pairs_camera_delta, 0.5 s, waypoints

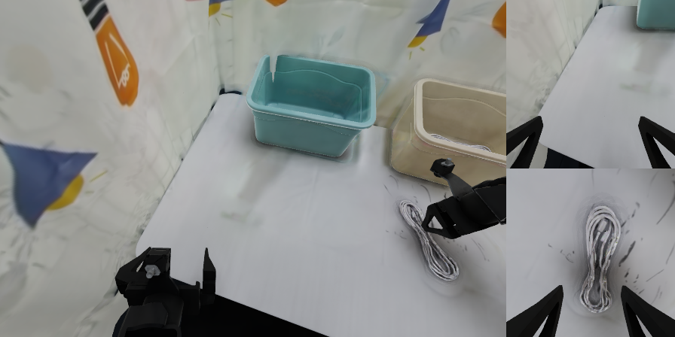R 400 117 483, -3 49 87, 96 -24 16, 59. L -139 159 413, -7 -47 88, 99 5 11, 99. Base. Camera 557, 0 -50 -86

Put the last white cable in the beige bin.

R: position x=+4 y=+44 z=+45 rotation rx=-2.1 ry=-0.2 rz=-1.3 grip=+2 | L: position x=+0 y=+0 z=+0 rotation rx=+0.1 ry=+0.0 rz=+0.0 | base forward=+0 left=+0 turn_left=+0.1
